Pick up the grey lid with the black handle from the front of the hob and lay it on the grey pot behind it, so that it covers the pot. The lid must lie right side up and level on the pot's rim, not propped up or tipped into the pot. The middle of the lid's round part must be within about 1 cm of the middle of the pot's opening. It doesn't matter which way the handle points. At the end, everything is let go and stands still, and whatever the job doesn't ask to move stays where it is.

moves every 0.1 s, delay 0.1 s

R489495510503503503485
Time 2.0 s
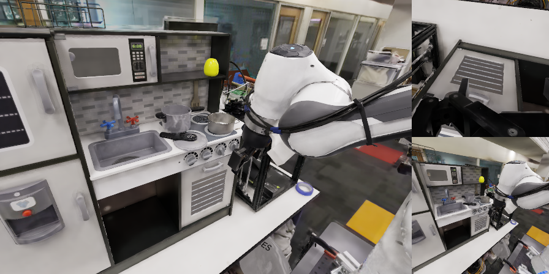C529 R530593376495596529427516434087e628499291

R478491519506507505485
R472490525508509505487
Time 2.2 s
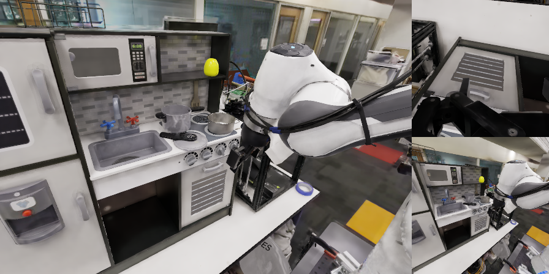C529 R526590380492594533423516438076e625499292

R472491524507509505482
R473489524508508506486
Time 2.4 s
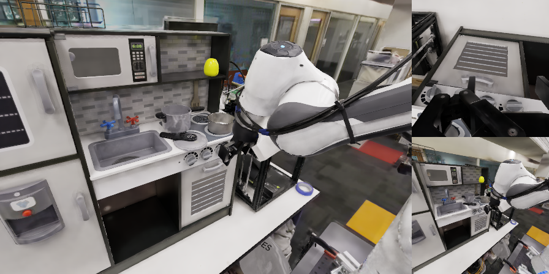C529 R520589384491592538418516444071e620497293

R474489524508508506488
R473491524508509506483
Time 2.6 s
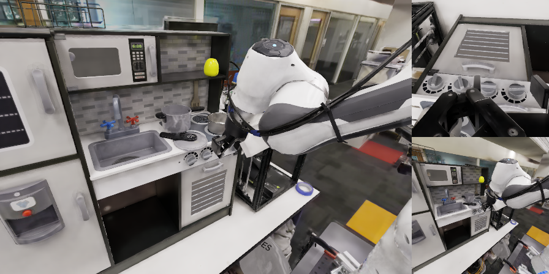C529 R515586389489589544415515450058e615496295

R472491524508509506486
R474492523507508505487
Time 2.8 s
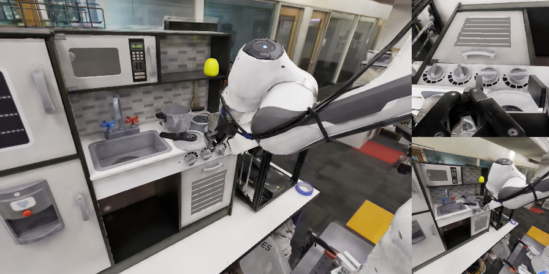C529 R510585393489587548412513455052e612496297

R474493523507508505493
R473494524508508506500
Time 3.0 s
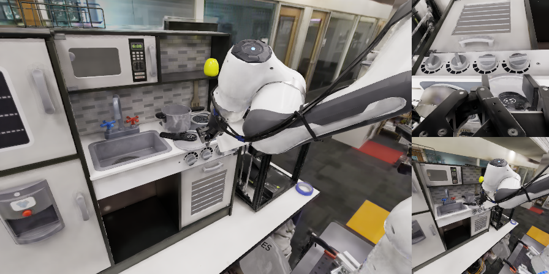C529 R504583398488584554408512462044e606495301

R472495524508508506500
R473497524507508505500
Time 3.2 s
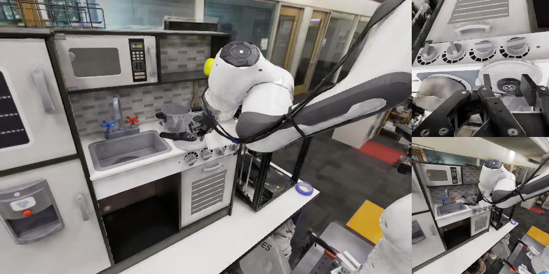C529 R499582403488580559406509468040e602495305

R472497525507508505500
R474498524507508505500
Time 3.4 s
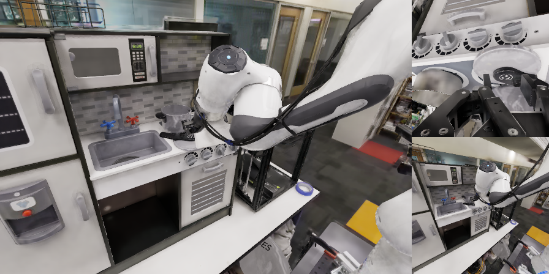C529 R494582407488577562404508472040e599495309

R483499515505505504500
R487499511504504503500
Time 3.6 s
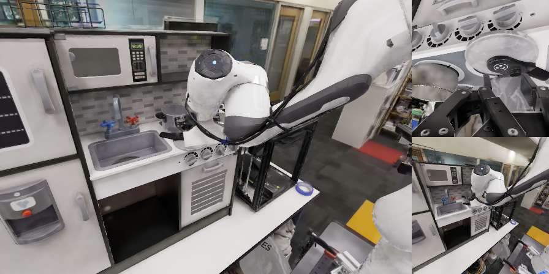C529 R489582412489574567403505478040e596495317

R489498510504505503500
R487499511504505502500
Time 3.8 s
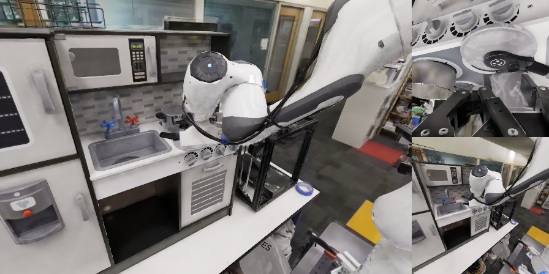C529 R488581413489572568402504480040e595495321

R489500512503503502500
R492499508503502502500
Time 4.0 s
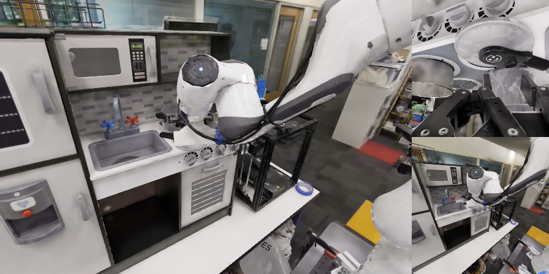C529 R485582415490571570401503483040e594496326

R494499505502502502500
R494499505502502501500
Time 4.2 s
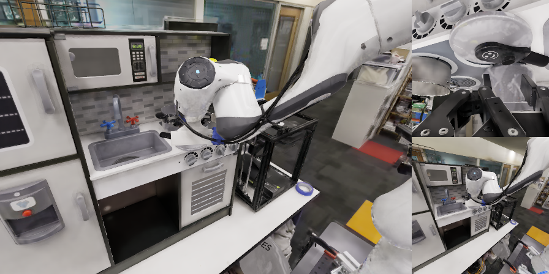C529 R483581416490569572401501485040e594496330

R493499506502502501500
R493500506502502501500
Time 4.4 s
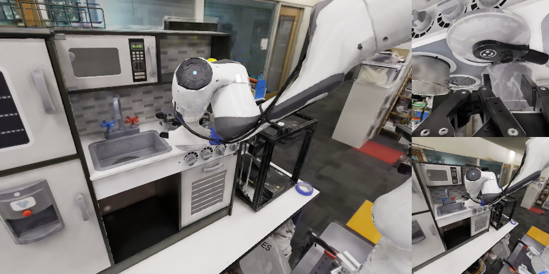C529 R482581417490568572401501486040e594497332

R495500505
R497499503
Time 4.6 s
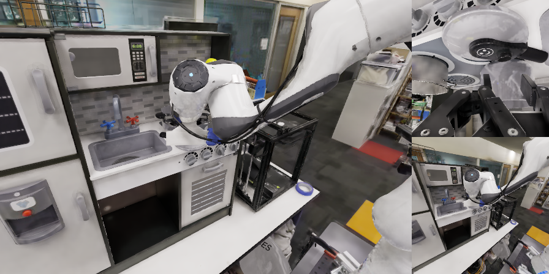C529 R481582418491568573401501487040e593497334

hold
hold
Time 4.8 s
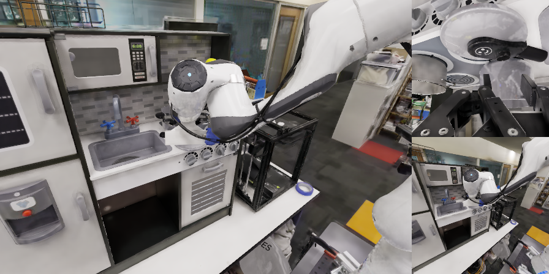C529 R481581419491567573401501487040e593497335

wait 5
R498507507507500501500
R496514513513500502500
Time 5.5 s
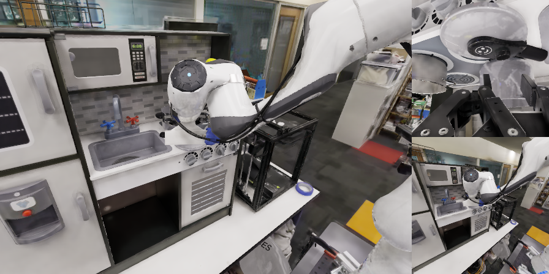C529 R481581420491565576401501487040e592498337

R496515509509500502500
R497512508507499502500
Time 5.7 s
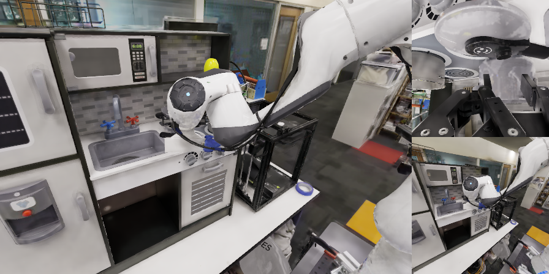C529 R480587422490559580401500487040e591499340

R497503509509499501500
R498511508510499501500
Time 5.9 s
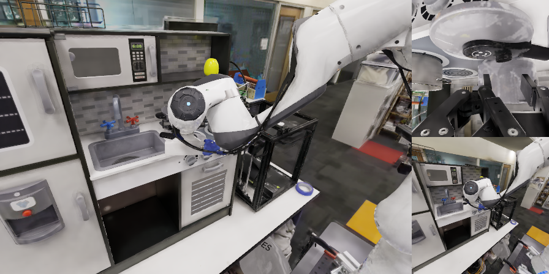C529 R479586424489553584401500486040e590500343

R499510505505500501500
R499503506503500501500
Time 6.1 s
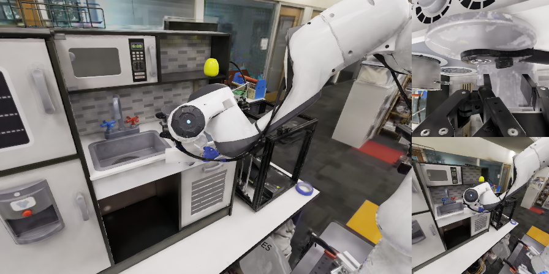C529 R479589425488550586401501486040e589501344

R499503503
R499506503502500500500
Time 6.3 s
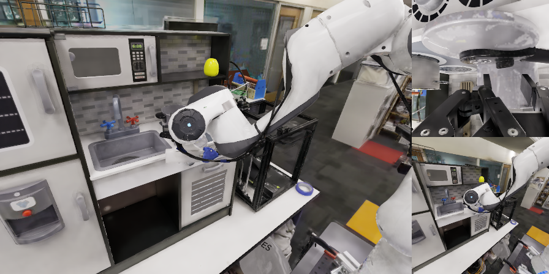C529 R479590426488548587401500486040e588502346

R499505503
R499504503
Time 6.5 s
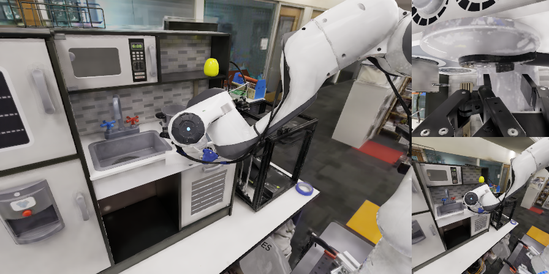C529 R479591426488547587401500486040e588502346

R499504503
R500505504
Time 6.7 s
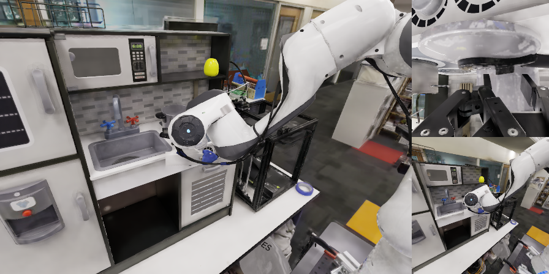C529 R478592427488547587401500486040e588503348

R500504502500500500460
R500501500500500500460
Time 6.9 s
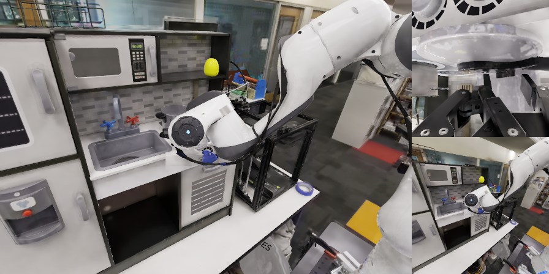C529 R478593428488547587401500486038e587503348

R500499499500500500461
R501499500500500500471
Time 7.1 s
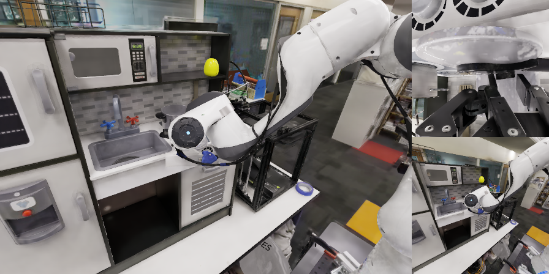C529 R478593427488547587401500486023e587503348

R501500500500500500477
R501500500500500500477
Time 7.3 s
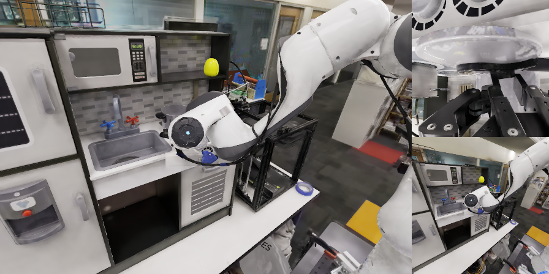C529 R478593428488547588401500486023e587503348

R501499500500500500477
hold
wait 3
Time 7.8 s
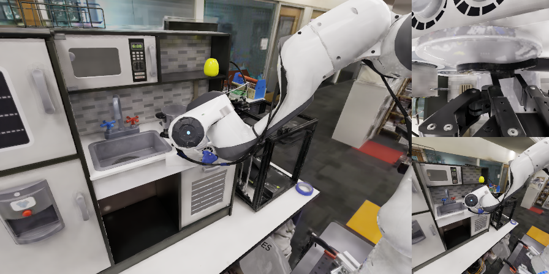C529 R478592427488547587401500486023e588503348

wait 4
R501477497500497500490
R502453494500495500490
R503436493500494500490
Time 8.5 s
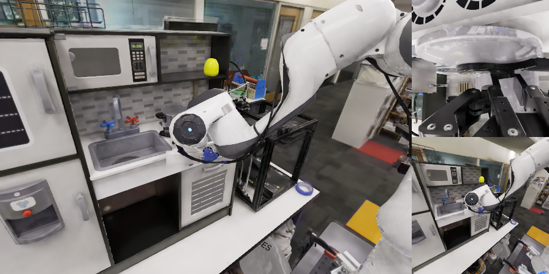C529 R478583427484547587402500482023e590500341

R503442493500494500490
R491468508500491500490
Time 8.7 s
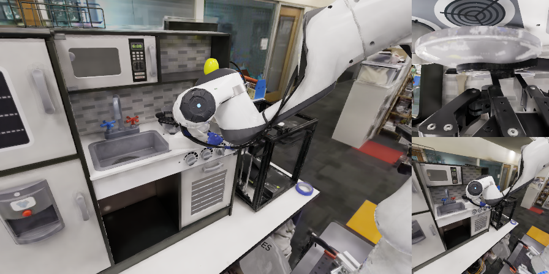C529 R479573425482546587402500479023e593497334

R481485522501489500490
R475498528501489500490
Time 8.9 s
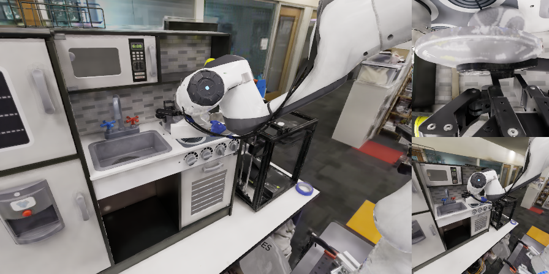C529 R476567428474545585404500471023e594497333

R475499529502490501490
R477498525503492501490
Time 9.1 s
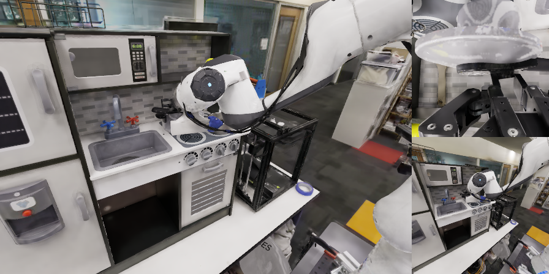C529 R471566434468545584407500464023e593499340

R480503523502493501490
R483503520501494501490
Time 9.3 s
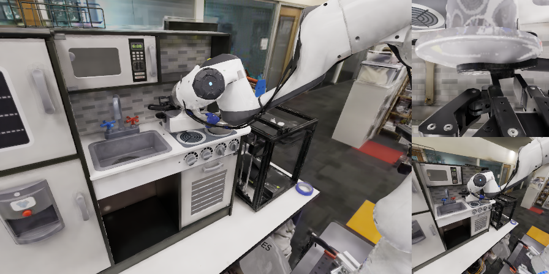C529 R467567439464543583409500460023e592501346

R489501517502496501490
R494501514
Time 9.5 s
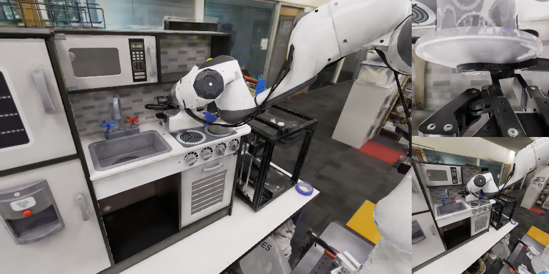C529 R465567442461543582410500457023e592502349

R495504512
R496503511500499500490
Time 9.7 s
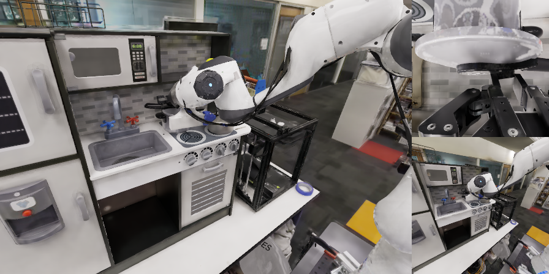C529 R464568444460542582410500456023e591503351

R496502509
R496502508501499500490
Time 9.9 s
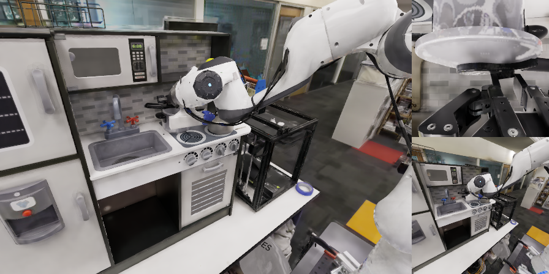C529 R464568446460542581410500456023e591504353

R496502508
R496502508501499501490
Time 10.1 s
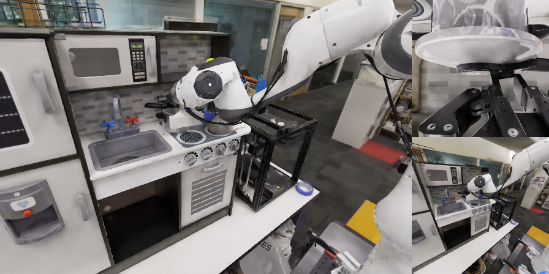C529 R463568447459541581411500455023e591505354

R497502508
R498501505
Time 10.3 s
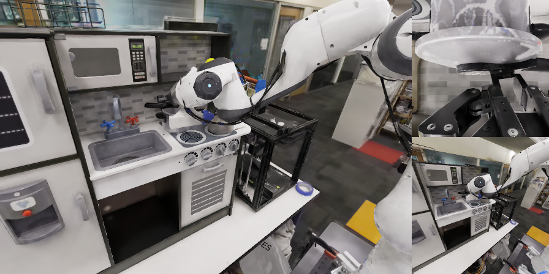C529 R463569449459541582411500455023e591506355

R498501502
R498500500
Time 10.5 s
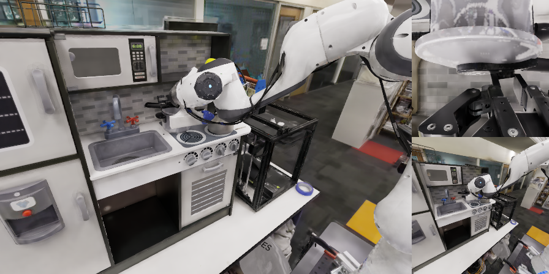C529 R463569449459541581411500455023e590506356

hold
hold
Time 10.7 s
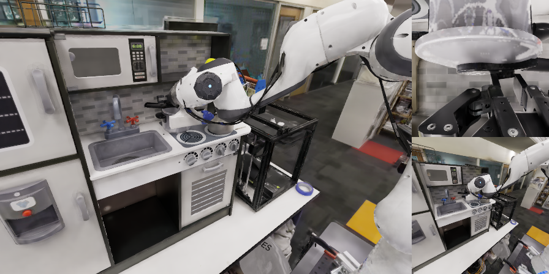C529 R463569449458541581411500455023e590506356

hold
hold
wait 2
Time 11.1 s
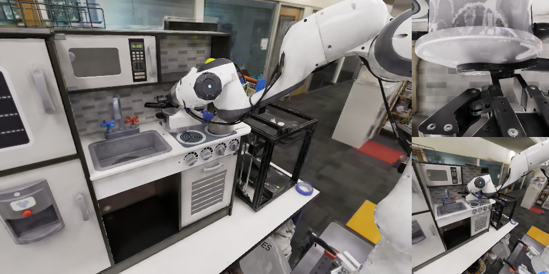C529 R463569449459541581411500455023e590506356

hold
R498503502
R497506504499500500490
R495505507
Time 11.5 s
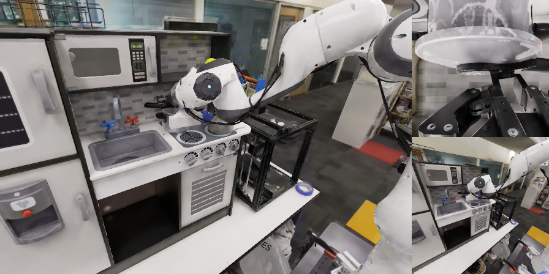C529 R462570450459541581411500455023e590507357

R496502507
R497499504
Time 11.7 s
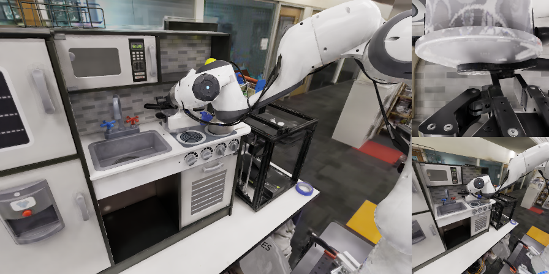C529 R461571452459541581411499455023e589508359

R498500502
R499500503
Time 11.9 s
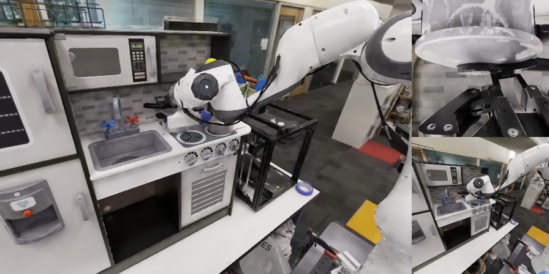C529 R461571452459541581411499455023e589508359

R499502503497500499490
R499505502495500498490
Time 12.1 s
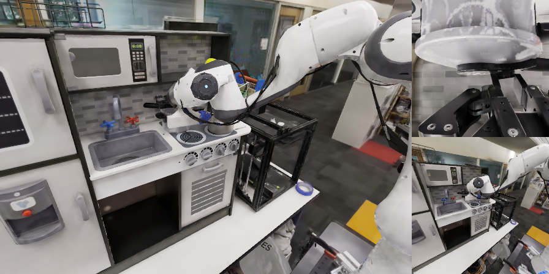C529 R461571453459542581411499455023e589509360

R499505500495500497490
R500504500496500497490
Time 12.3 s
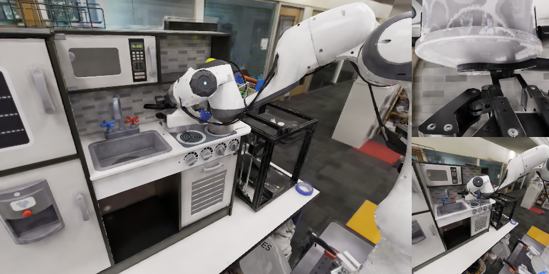C529 R461572453460546579411499455023e589509361

R500503499497500498490
hold
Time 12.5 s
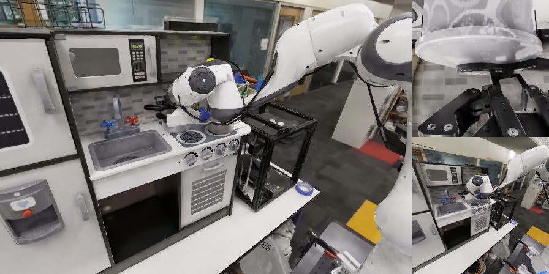C529 R461573453461548578411500455023e589510361

hold
hold
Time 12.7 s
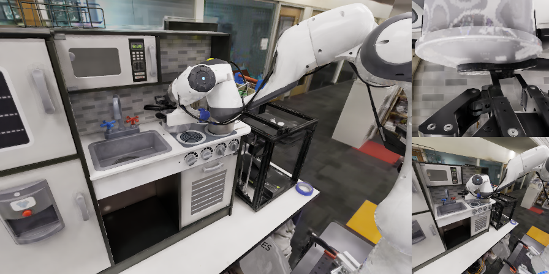C529 R460573453461548578411500455023e589510361

R500500499500500500521
R500500499500500500521
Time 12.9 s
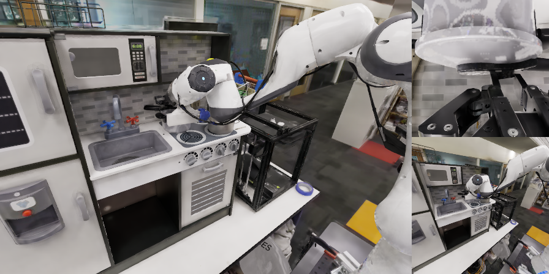C529 R460573453461548578411500455023e589510361

R500500499500500500521
R501499500500500500515
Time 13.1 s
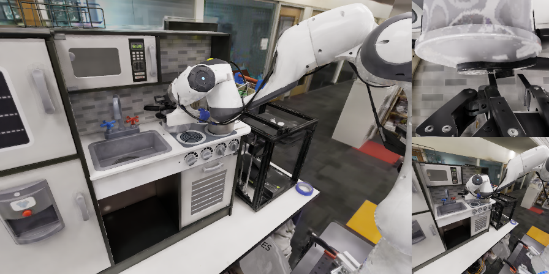C529 R460573453461548578411500455037e589510361

R504496493500500500507
R507492486
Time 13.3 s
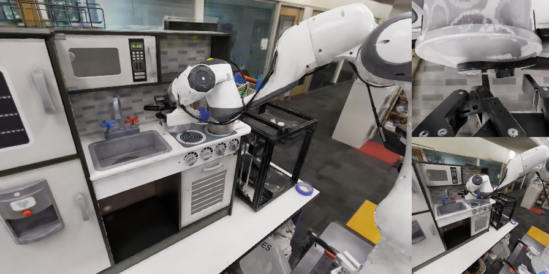C529 R461572453461548578411500455044e589509360

R513488475500500500522
R515488473500500500522
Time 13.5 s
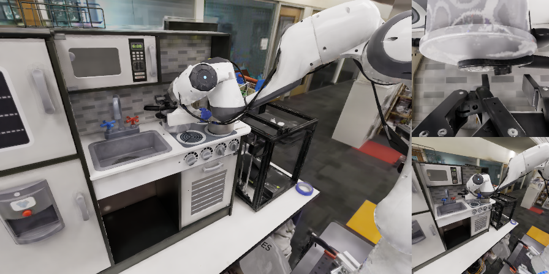C529 R462571449460548578411500455045e590507358

R514491476499500500520
R508496487499500501511
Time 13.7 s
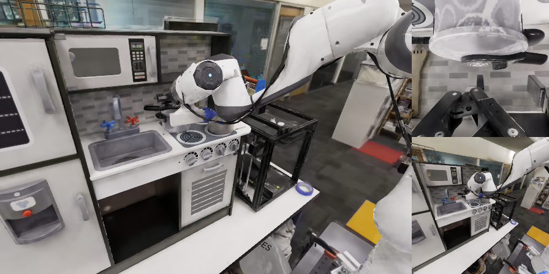C529 R465568443461548578411500455063e592503351

R506496490500500501524
R506497490500500500521
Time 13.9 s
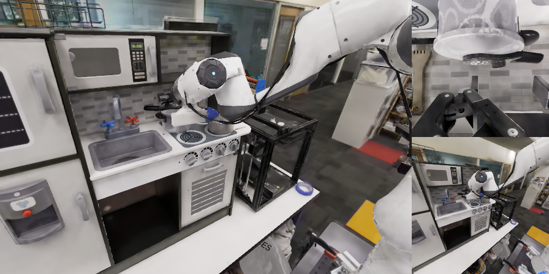C529 R466567441460548578411499455068e593501348

R507494487500500500519
R506494489500500500511
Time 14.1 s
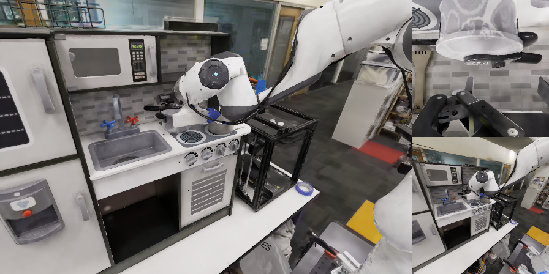C529 R467566439460548578411500455081e593501346

R505497492
R505498494
